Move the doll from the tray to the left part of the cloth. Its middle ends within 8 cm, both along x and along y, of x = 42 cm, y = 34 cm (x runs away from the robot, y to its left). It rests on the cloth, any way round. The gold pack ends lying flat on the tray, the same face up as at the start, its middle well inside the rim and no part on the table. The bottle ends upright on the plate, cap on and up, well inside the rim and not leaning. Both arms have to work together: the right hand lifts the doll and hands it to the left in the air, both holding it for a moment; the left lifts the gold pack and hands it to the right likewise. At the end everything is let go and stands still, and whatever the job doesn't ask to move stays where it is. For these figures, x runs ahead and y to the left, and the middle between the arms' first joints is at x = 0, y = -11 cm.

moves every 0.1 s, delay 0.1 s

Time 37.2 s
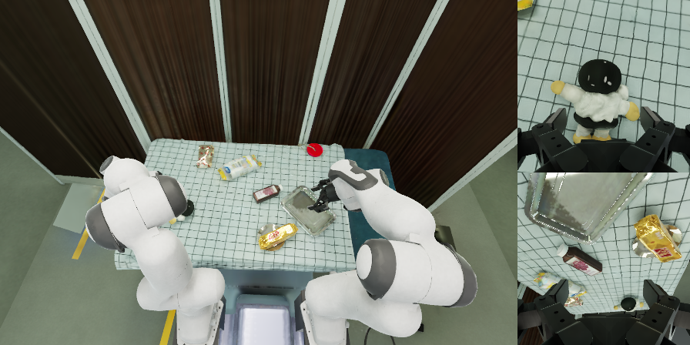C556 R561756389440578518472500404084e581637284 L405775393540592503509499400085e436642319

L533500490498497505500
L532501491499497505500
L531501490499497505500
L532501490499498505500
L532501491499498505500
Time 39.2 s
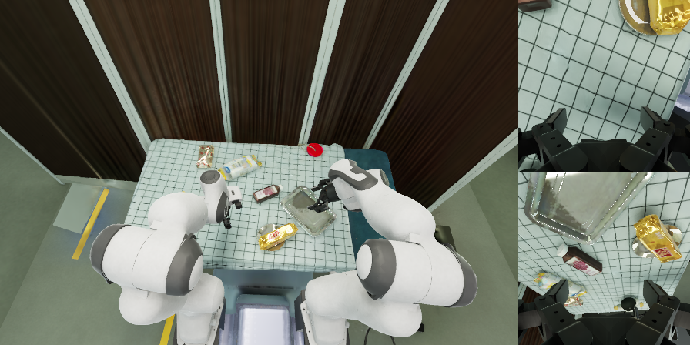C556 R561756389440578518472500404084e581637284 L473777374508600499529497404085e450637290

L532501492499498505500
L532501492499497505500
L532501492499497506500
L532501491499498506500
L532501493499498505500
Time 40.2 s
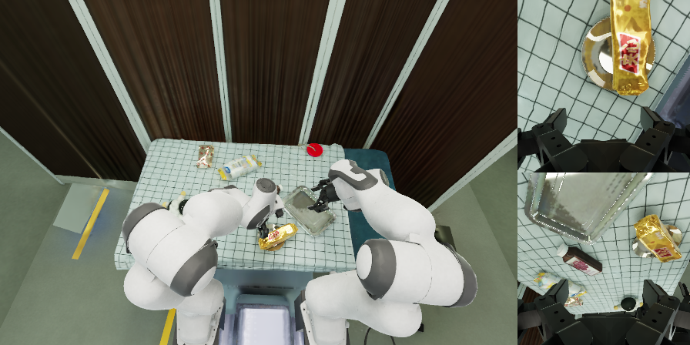C556 R561756389440578518472500404084e581637284 L507778364492600495537499407085e459637297

L514500498499498503500
L513501497500498503500
L518501496500499503500
L515500496500499502500
L505500499
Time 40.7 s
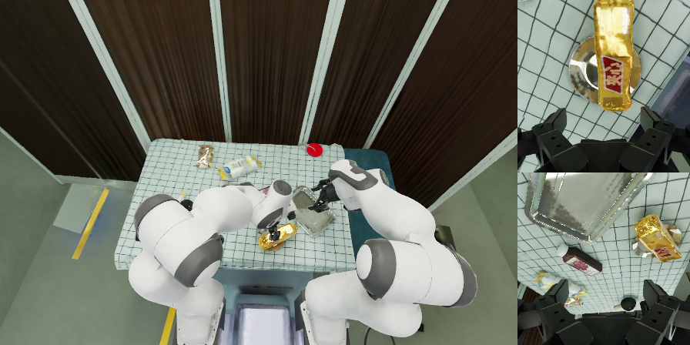C556 R561756389440578518472500404084e581637284 L516779361488599494540499408085e462638302

L505500500500500502500
L506500499
L508500498
L507500498500499502500
L506500498
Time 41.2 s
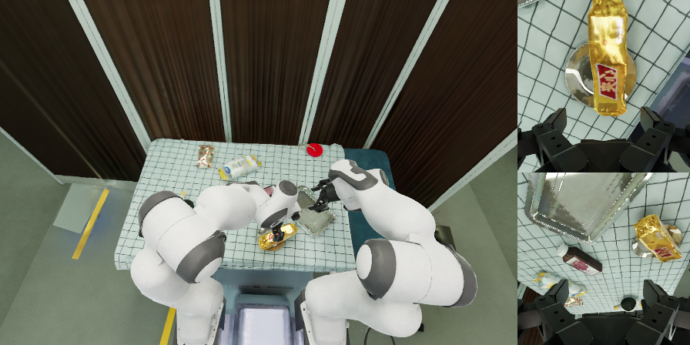C556 R561756389440578518472500404084e581637284 L519779361486599493540500408085e463639304

L508500499
L505500500
hold
hold
hold
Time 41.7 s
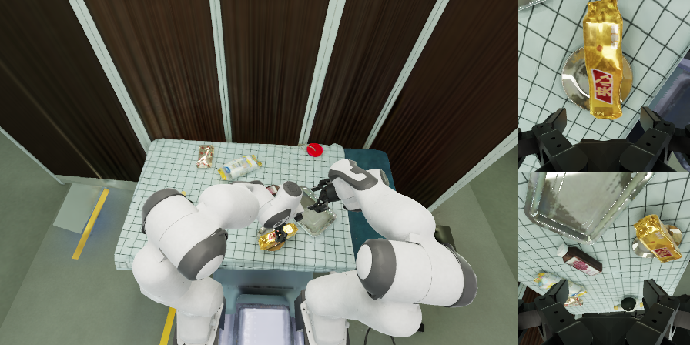C556 R561756389440578518472500404084e581637284 L522779360485599493541500409085e464639306

hold
hold
hold
L499504499500499501500
L498508498
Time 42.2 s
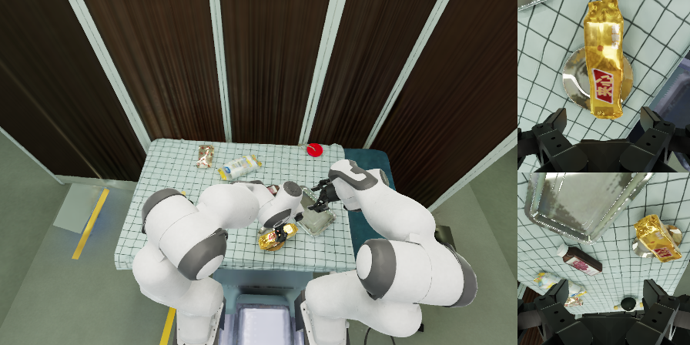C556 R561756389440578518472500404084e581637284 L522779360484599493541500409085e464640307

L498519496500498500500
L497526495500497499500
L495531495
L495530497
L497525499
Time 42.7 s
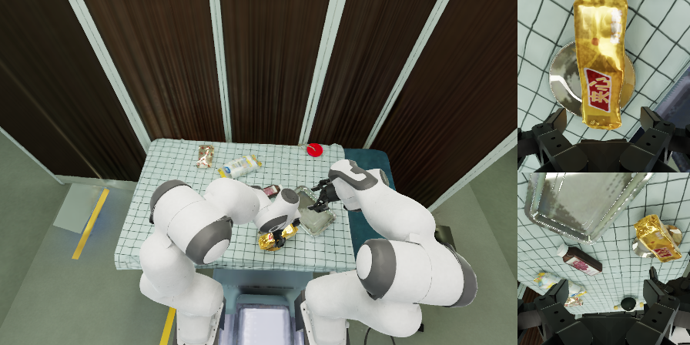C556 R561756389440578518472500404084e581637284 L520790358484598492544500410085e466642315

L497521499
L498514500501500500460
L498510500501500500460
L499505500500500500460
L500502500500500500460
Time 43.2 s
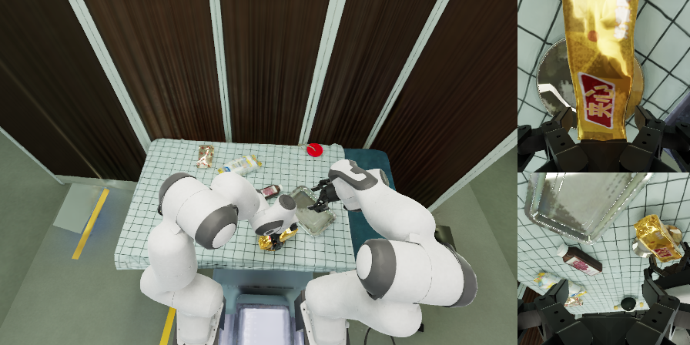C556 R561756389440578518472500404084e581637284 L519799357484598492544500410068e468645322

L500500501500500500460
L500500500500500500460
L500501500500500499460
L500501500500500499460
L500496500500500499460
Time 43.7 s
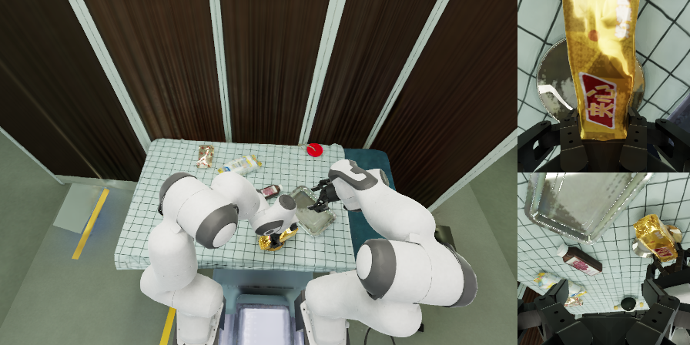C556 R561756389440578518472500404084e581637284 L519799357484598492544500410044e468645322

L499491499500500500460
L499476501
L500465502
L499464511500506500490
L497472517500510500490
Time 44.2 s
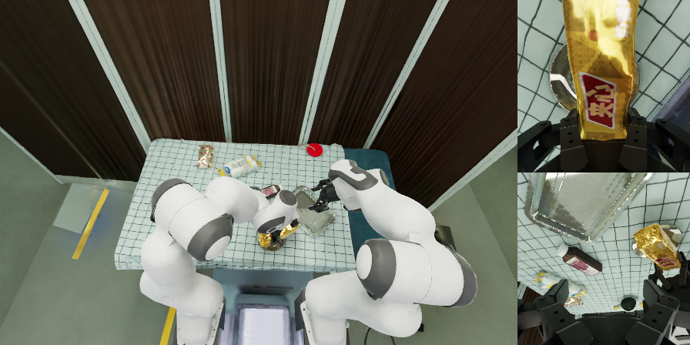C556 R561756389440578518472500404084e581637284 L519789358484599493542501409044e466642315

R499501500 L497484526499512500490
R497502500 L497489530499514500490
R494504500 L498494532500515500490
R491505501 L497496533500515500490
R489508502 L497496532500515501490
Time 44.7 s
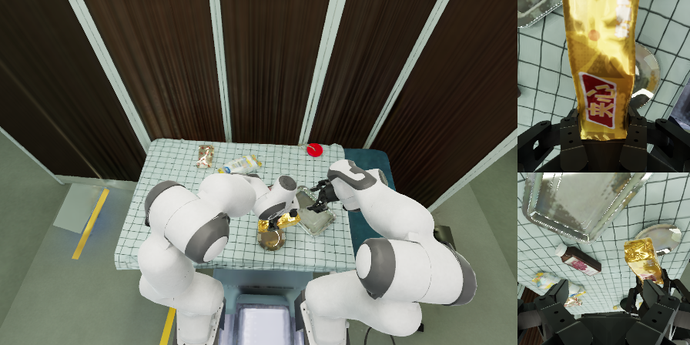C556 R560757389440578517472500404084e581637285 L517782372484599497519500402044e464641314

R487509502 L497494533500516501490
R485510502 L498494532501516500490
R486509502 L498495531500514500490
R491506502 L498497519500508500490
R494505501 L499497516500507500490
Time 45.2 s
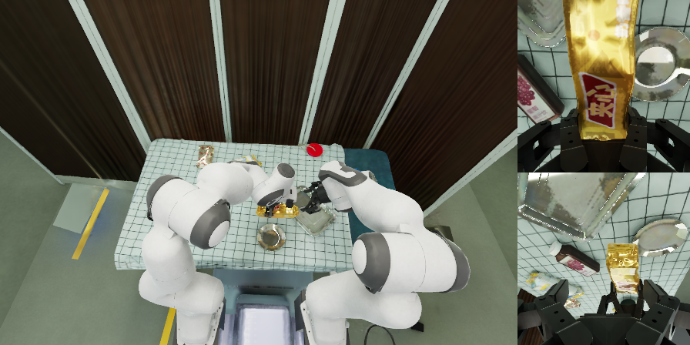C556 R553761389440578517472500404084e580637289 L516781388483599501492500400044e463644321

R494504501 L499497515501509501490
R493505501 L499496518501508500490
R494505501 L499498515500506500490
R497502501 L499498508500503500490
R498501501 L500497507500503500490
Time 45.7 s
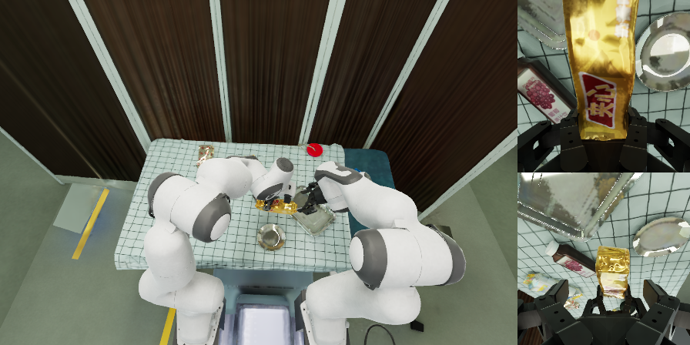C556 R551763389440578517472500404084e579637292 L516780395484599503480500402044e463645325

R497501501 L500497507500504501490
R497502501 L499497509500504501490
R497503501 L499498509500503500490
R497502501 L499498508500503500490
R497502501 L500498507501503500490
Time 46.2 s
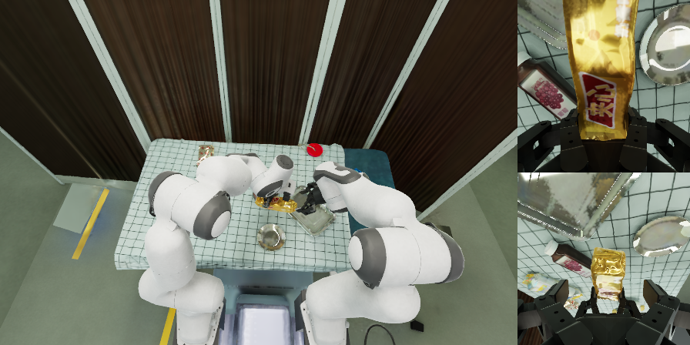C556 R550764390440578518472500404084e579637293 L515780398483599504474500404044e463646326

R498501501 L501498504
L501498502
L500498501
L500498501
L500498501
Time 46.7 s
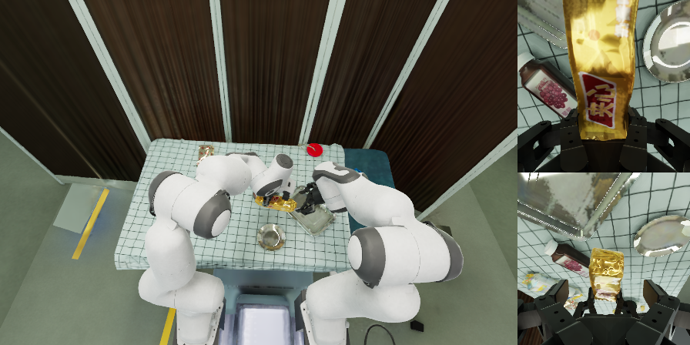C556 R549764390440578518472500404084e578637293 L515780399484598505472500404044e463646326

L500498501
hold
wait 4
R496504501
R492509502
R485519505
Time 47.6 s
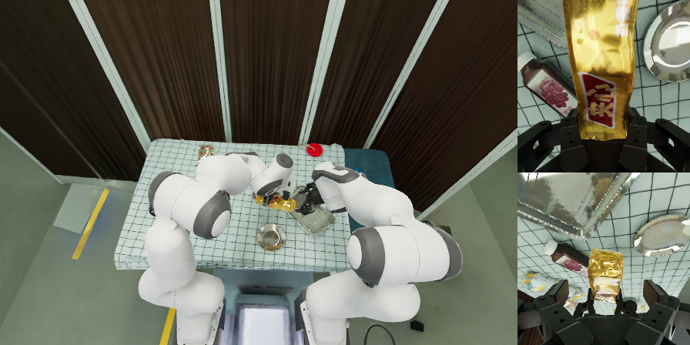C556 R548765390440578518472500404084e578637295 L515779400483598505472501404044e463646326

R480524507
R480524507
R484520506
R490513506500500501460
R492510504500500501460
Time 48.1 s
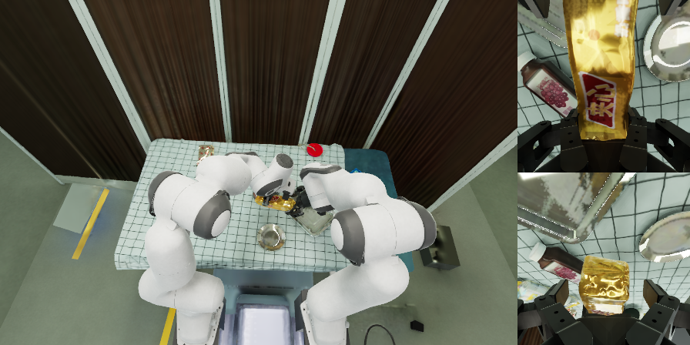C556 R540776392440578517472500404082e572639307 L515779400483598505472501404044e463646326

R495504503500500501460
R498500501501500500460
R501498501500500500460
R500498500500500500460
R500498500500500500460
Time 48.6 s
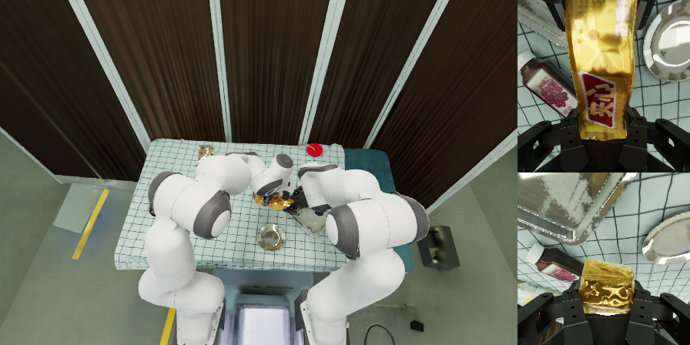C556 R538779393440578518472500404043e570639311 L515779400483598505472500404044e463646326

R500498500500501500460
R500498500500500500460
R500499500500500500460
hold
hold
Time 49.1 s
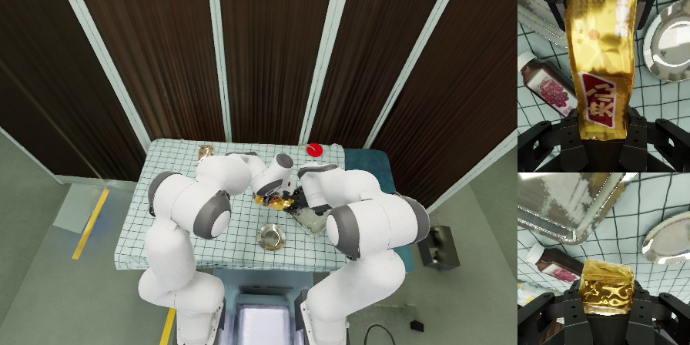C556 R538778393440578518472500404043e570639310 L515779400483598506471501404044e463646326

L500500500499500500540
L500500500499500500540
R504499499 L501495500499500500540
R510500498 L502490500500501500533
R521501495500503500490 L503477499500500500524
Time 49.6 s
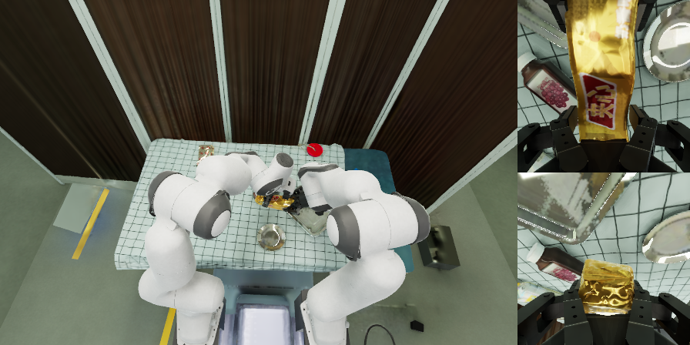C556 R539778393440578518472500404043e570639310 L516778400484599505472500404065e463646326

R528501493500504501490 L504468498500500501516
R532502493500507501490 L507471505499494504506
R532503495500510500490 L510481513499489506500
R531504497501513499490 L511501521499486507500
R530505497501515499490 L508512524499485508500
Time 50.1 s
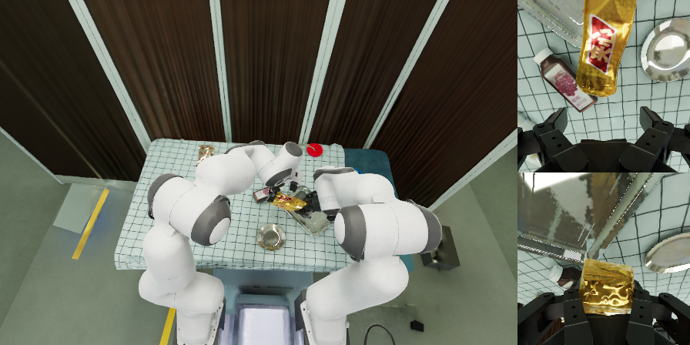C556 R554779391443578526458499409042e574638307 L520766402478598502483499402084e464646324

R531505497501517500490 L506517523499484509500
R532505498500517500490 L508515524499484509500
R531506499500517500490 L509513523500485509495
R530507499501517499490 L508514523499485508495
R525516499501514499490 L508515524499484508495
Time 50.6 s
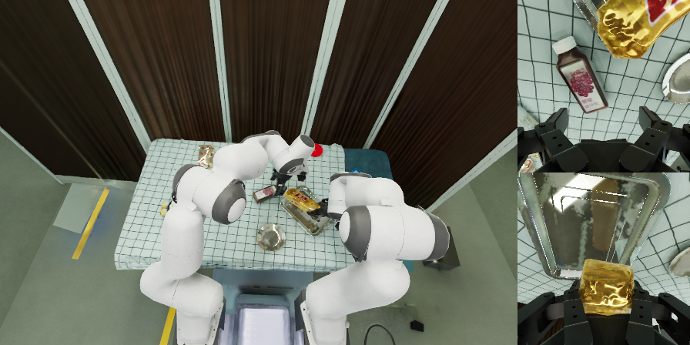C556 R570781390454578542432499427042e577638306 L524775413465593492513497401080e473659341

R519525498500510499490 L507514524499484509500
R510519501500504500490 L505508514499491506500
R504517502 L505506511499493504500
R501515501 L503504511500491504500
R502521499 L503507515499491505500
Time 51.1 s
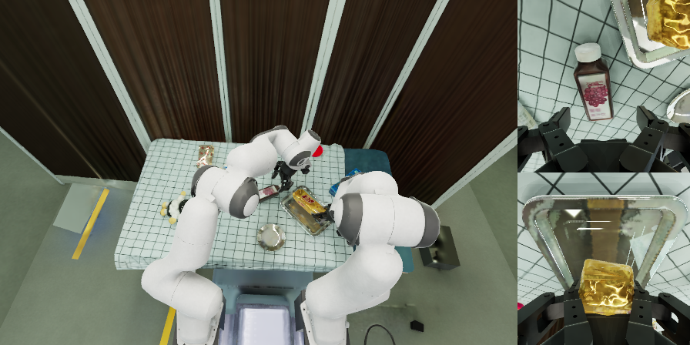C556 R576789389459577548424500435042e576641314 L527781421458589483534498406077e481673351

R502515501 L504507509499495503500
R502509502 L503502505500497502500
R501509500 L500499505500497502500
R501512499 L500501505500497502500
R502511500 L501504505500497502500
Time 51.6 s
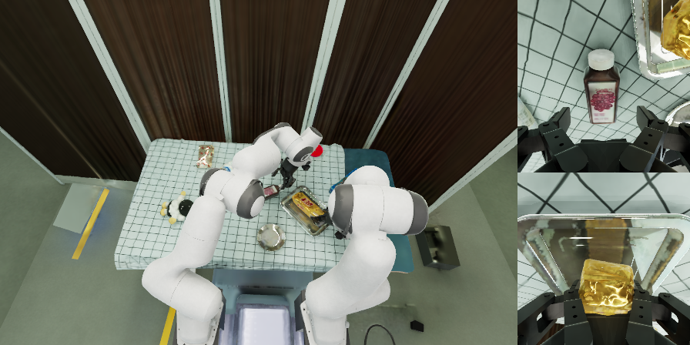C556 R576796389459578548424500435042e574643322 L529783425456587479543500410077e485682354

R502505501 L500501503
R501505500 L499498501
R501507500 L499499500
R501510499
R502507500500501499540
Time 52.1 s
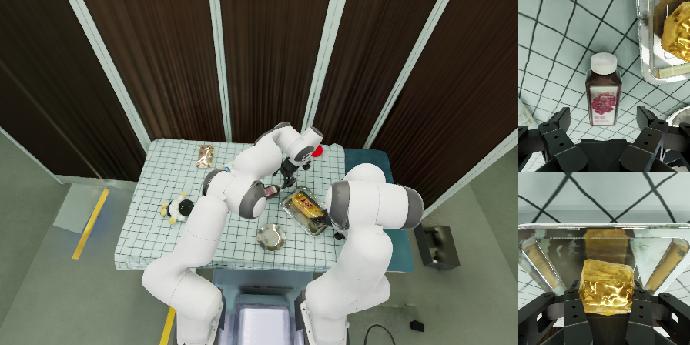C556 R576799389459578548424500435042e573645326 L529784426455587478544500410077e486685355

R501502500500501499540
R501500500500500499540
R501500499499500499535
R501501498499500499526
R501501499500499500517
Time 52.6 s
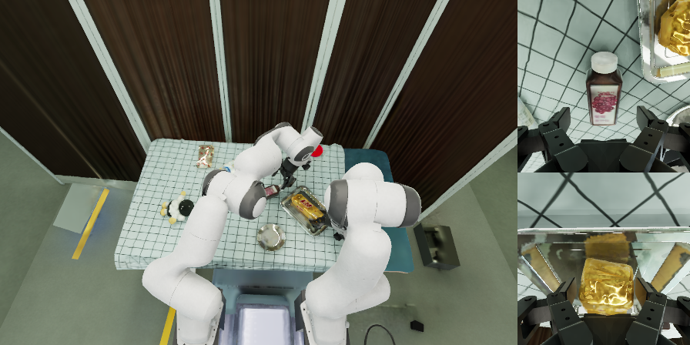C556 R576800389460578548423500436072e573646327 L529784426455586478544500410077e486685355

R500501499500499500509
hold
hold
hold
hold
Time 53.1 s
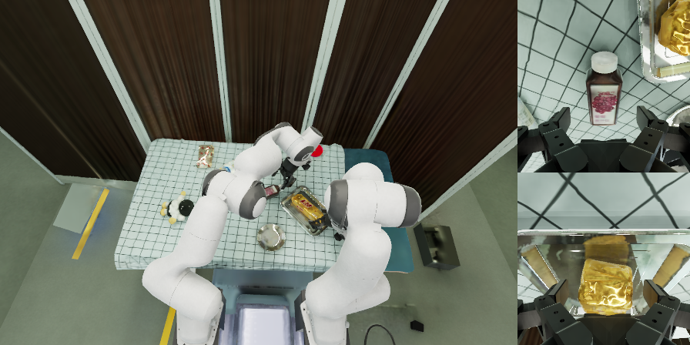C556 R576800389460578548423500436085e573645326 L529784426455586478544500410077e486684355

R502497498 L498504499
R504492496 L496507498
R509482490 L491517495500502499500
R512474485 L488523494
R513469484 L486524493
R511467486 L489521495501501500500
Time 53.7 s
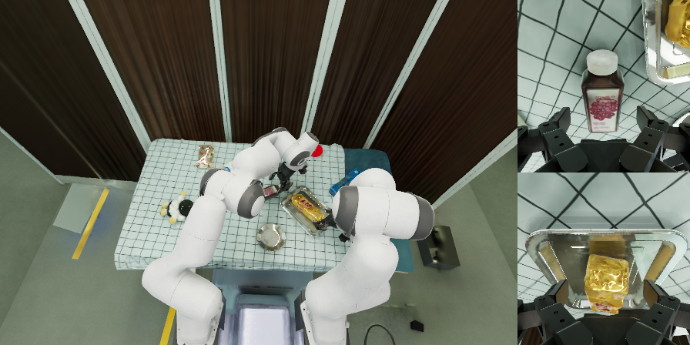C556 R580793385460578548424500436085e576642317 L525791424455587478543499410077e485683355

R508472489 L492515496
R506470491 L494512497
R505468491 L493511498
R504465493 L494511499
R504465493 L495511498
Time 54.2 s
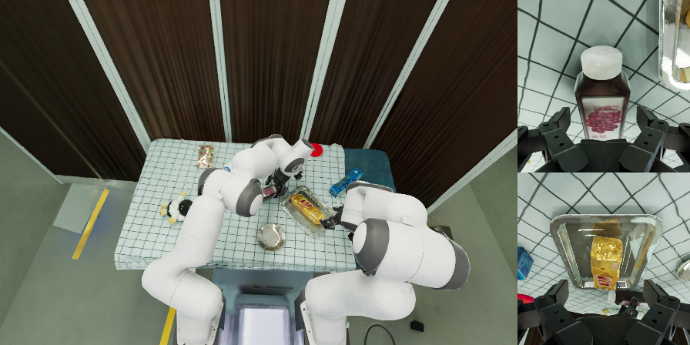C556 R584777381460578548424500436085e581637291 L521799421455587479542500409077e483682356

R503467492 L496510499
R502479496 L498506500
R501488496 L499503501500500500460
R501495497 L501500501500500500460
R501493499 L501500501500500500460
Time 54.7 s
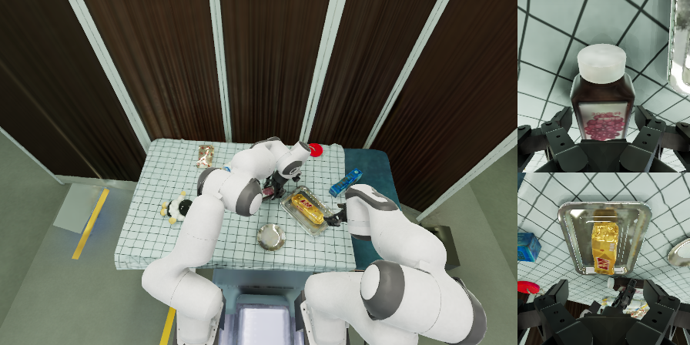C556 R585765379460578548424500435085e581639271 L519802421455587479542500409068e483683356

R500495499 L501500501500500500460
R499501498 L501501501500500500460
L500501500500500500460
L500495500500500500460
L500489500500500500460
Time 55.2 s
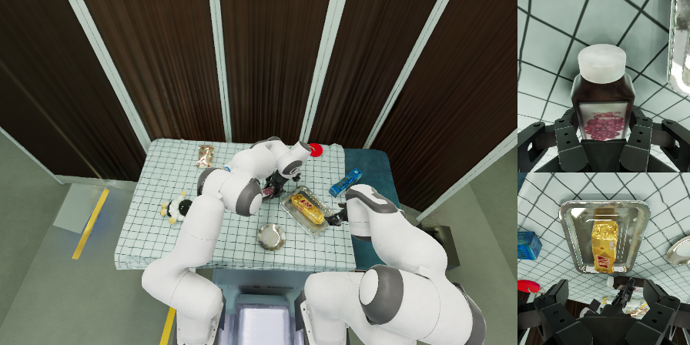C556 R585764378459578548424500435085e580639269 L519802421455587479542500409054e482682356

L500475499500501499490
L500463496500501498490
Re493499502 L499470495
Re493499502 L499476488501503492490
L501479481501506485490
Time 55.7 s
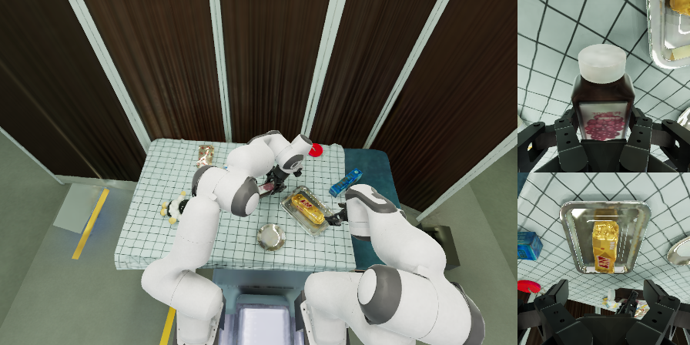C556 R586764378460578548423500436085e579639269 L520790420458588480540499409054e479673352

L498475475502506481490
L496476475502506482490
L501486476501506481490
L502488475501506481490
L500483477502506481490
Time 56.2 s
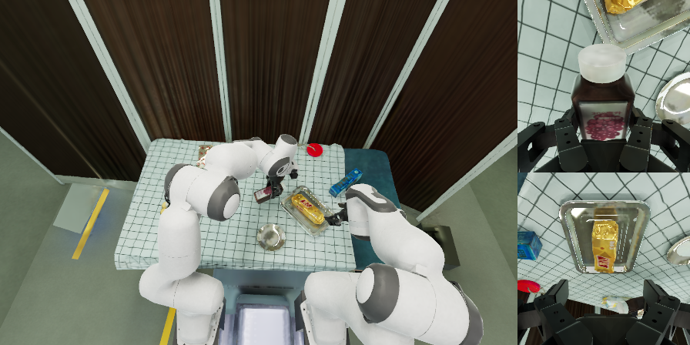C556 R586764378459578548424500435085e578639269 L521780409486598485527489404054e466655339

L500483476502506482490
L501487474501506482490
Re494499502 L501489475501506481490
Re493499502 L500490477502505480490
L500491476502505481490
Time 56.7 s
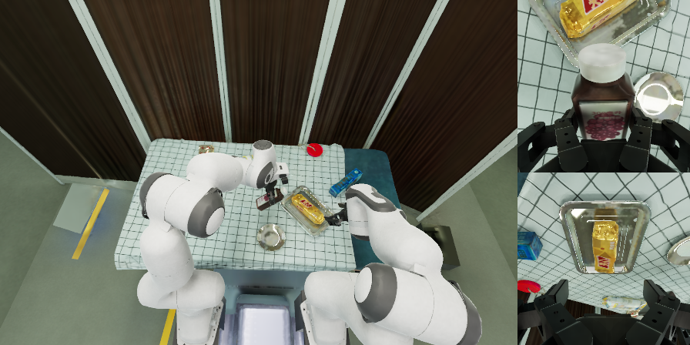C556 R586764378460578548424500436085e578639270 L521773397517598487511485402053e459644325

L502494475502506481490
L503495475502506481490
L501497476502506481490
L500499476502506481490
L502501476502505481490
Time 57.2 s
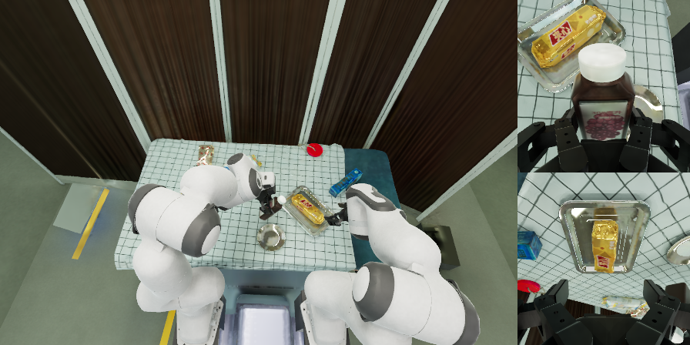C556 R585764378459578548424500435085e577639270 L522772384547587485494486401053e457640314

L501503477502505481490
L501504475502506482490
L500504477502505482490
L500503487502502489490
Re494499502 L500504490501502491490
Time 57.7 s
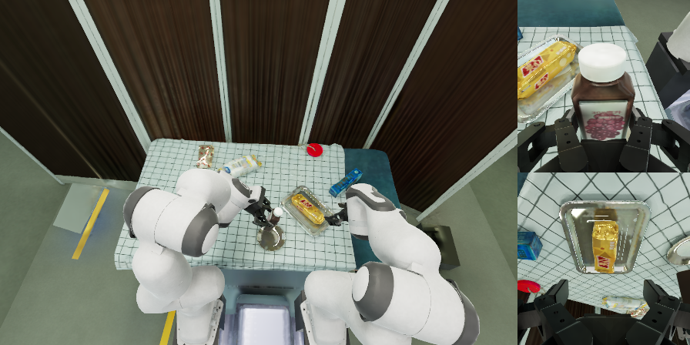C556 R586764378460578548424500436085e577639270 L523774372570568481480492402053e456640313

Re493499502 L502502490501503491490
L500503488501503489490
L497504491501502492490
L500499496500500495490
L501499497500500496490
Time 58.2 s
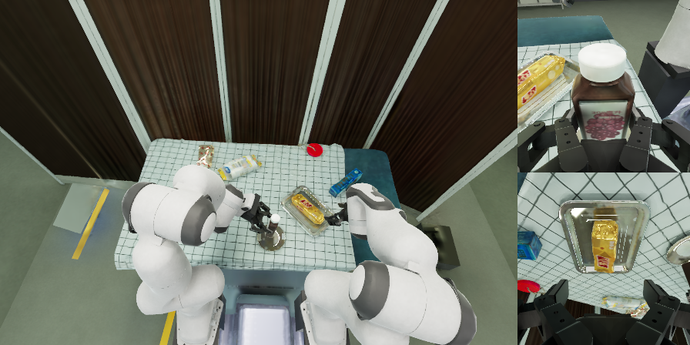C556 R585764378459578548424500435085e575639271 L523776366578558477475497403053e454641318

L500500495501501496490
L499502493501501495490
L499502494501501495490
L500501494500501494490
L500500497500500496490
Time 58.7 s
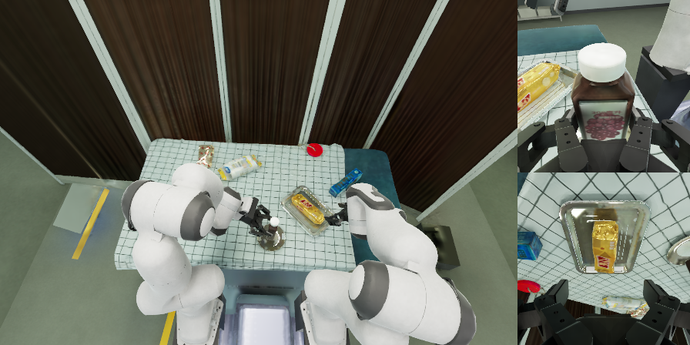C556 R586764378460578548424500436085e575639271 L523777363582552476472500404053e453642320

hold
L500498501
hold
hold
hold
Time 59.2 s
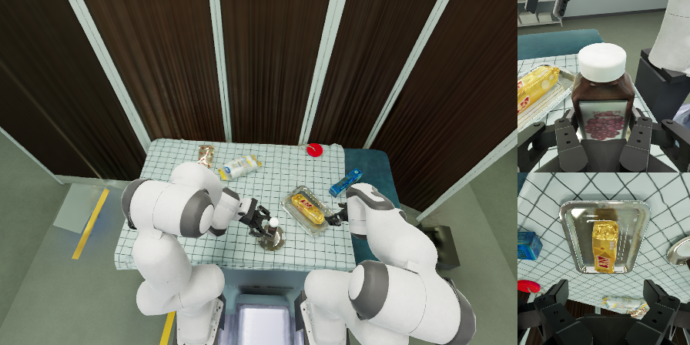C556 R586764378460578548424500436085e575639271 L523777363583550476472501404053e452643322

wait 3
L500504500
L500507500
L500513501
L500515502
L501514502
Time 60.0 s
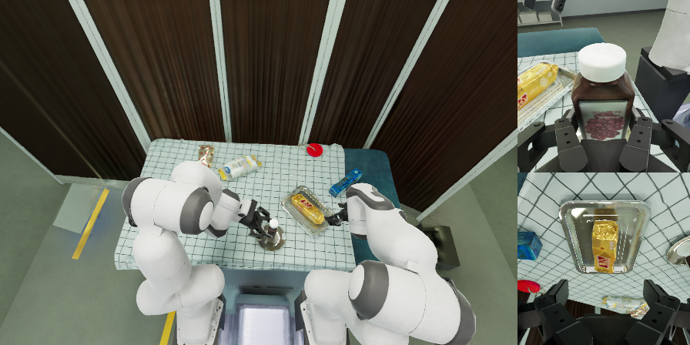C556 R586764378460578548424500436085e575639271 L523780362583550476472500404053e451644324

L501508501
L500506501
L500507501
L500509501
L501509501
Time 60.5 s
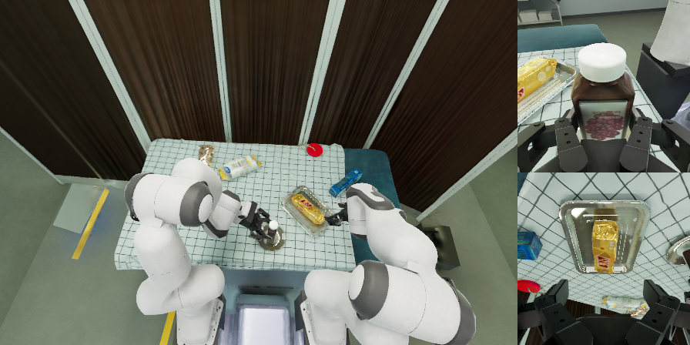C556 R586764378460578548424500436085e575639271 L523784362583550476472500404053e450646329

L500508501
L500505501500500500532
L500502501500500500532
L500500501500500500532
L500501500500501500524
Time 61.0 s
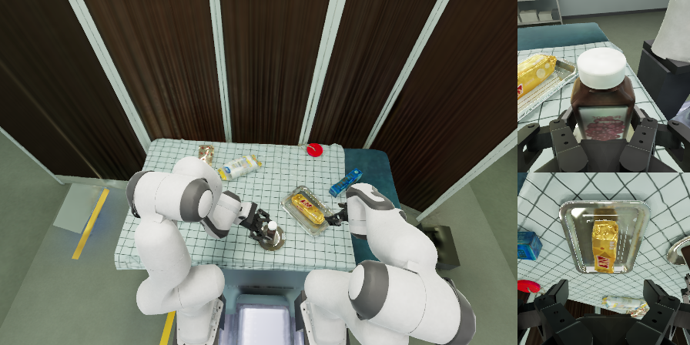C556 R586764378460578548424500436085e575639271 L523786363583550476472500404065e450648332

L499502499500501500515
L499502500500500501507
L499502500
hold
hold
